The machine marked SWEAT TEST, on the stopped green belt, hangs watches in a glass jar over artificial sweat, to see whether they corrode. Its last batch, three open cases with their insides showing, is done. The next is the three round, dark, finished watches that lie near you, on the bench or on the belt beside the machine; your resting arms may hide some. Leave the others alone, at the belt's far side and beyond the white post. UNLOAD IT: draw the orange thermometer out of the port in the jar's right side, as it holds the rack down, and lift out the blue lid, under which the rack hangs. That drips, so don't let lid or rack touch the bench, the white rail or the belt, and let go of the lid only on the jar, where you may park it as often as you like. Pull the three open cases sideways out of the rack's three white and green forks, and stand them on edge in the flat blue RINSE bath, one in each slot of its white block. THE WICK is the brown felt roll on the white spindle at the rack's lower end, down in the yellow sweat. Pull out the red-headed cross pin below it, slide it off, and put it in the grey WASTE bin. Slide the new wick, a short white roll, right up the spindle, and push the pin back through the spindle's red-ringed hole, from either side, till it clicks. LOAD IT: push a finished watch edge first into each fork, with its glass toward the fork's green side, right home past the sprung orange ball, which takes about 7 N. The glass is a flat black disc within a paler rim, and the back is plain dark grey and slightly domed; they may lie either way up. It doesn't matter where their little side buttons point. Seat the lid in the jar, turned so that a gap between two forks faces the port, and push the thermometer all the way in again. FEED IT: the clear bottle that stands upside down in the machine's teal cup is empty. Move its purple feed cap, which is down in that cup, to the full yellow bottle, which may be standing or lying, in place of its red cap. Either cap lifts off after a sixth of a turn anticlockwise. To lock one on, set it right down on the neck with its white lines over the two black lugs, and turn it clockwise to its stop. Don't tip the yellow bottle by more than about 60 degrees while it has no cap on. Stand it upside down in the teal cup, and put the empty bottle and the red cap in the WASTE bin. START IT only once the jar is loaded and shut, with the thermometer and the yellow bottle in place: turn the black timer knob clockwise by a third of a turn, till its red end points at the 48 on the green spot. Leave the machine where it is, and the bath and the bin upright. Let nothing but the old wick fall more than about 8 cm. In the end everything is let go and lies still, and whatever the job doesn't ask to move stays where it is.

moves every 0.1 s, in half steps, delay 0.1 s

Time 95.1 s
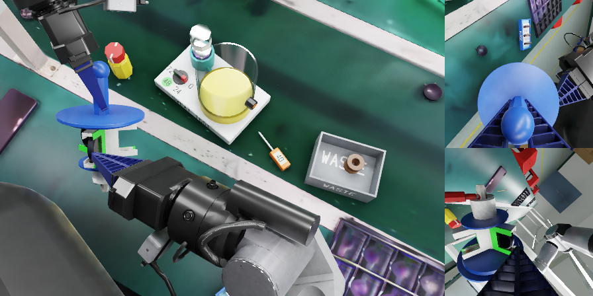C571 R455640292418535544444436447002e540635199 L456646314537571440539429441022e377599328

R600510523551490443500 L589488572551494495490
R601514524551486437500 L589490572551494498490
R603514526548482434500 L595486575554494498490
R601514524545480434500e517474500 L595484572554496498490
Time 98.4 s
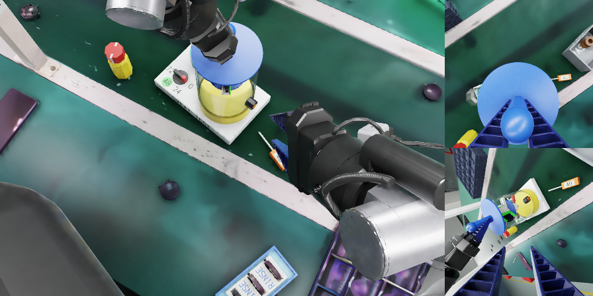C571 R519650306472572564511568428039e552615200 L503664350540589522547500412022e413604340

L499556496
L499546496
L500528497
L500516497
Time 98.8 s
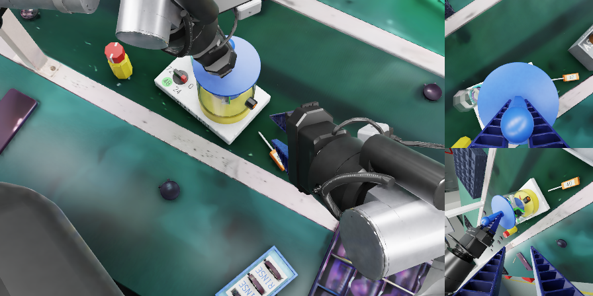C571 R519650306472572564511568428039e552615200 L503674350540589522547500412022e412609339

L501506499
L500504497
hold
hold
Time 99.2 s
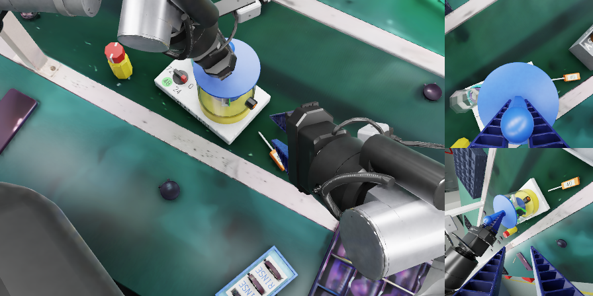C571 R519650306472572564511568428039e552615200 L503675350540589522547500412022e412610338

L499502499499500501525
L499502499499500501525
L500500500500500500521
hold
hold
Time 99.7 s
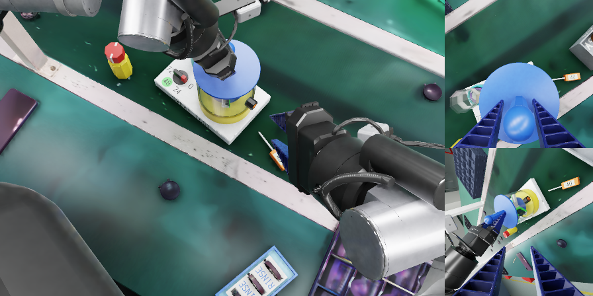C571 R519650306472572564511568428039e552615200 L503675350540589521547500412046e412610338

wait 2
L492480494
L482458490
R497506500503498497500 L466428482499498501500
R494512500506496494500 L455412474499496504500
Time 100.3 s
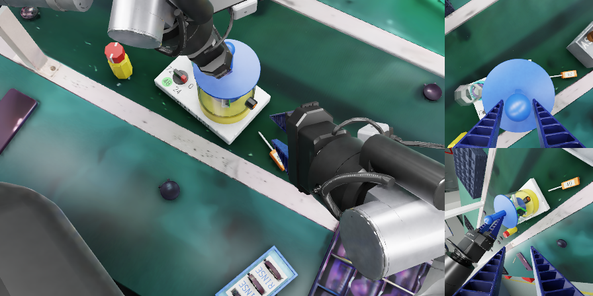C571 R519650306472572564511569428039e552615199 L500670348539590521548500412046e411608339

R472558497525480465500 L441478451495472515500
R453600495542464434500 L426556427488450528500
R434608495538452427507 L422600405482442531507
R438588513534448426507 L431600411485438525507
